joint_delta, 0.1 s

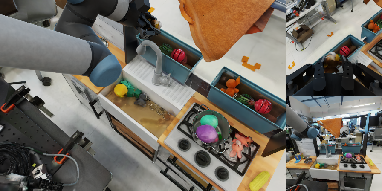R joints -195 -51 100 -184 -96 24, 771 -90 289, 65 -28 -71, -58 -78 -22, 37. Camera 358 -390 772, 35 29 -89, 64 -77 0

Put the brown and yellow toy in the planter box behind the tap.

R518571445405476462463
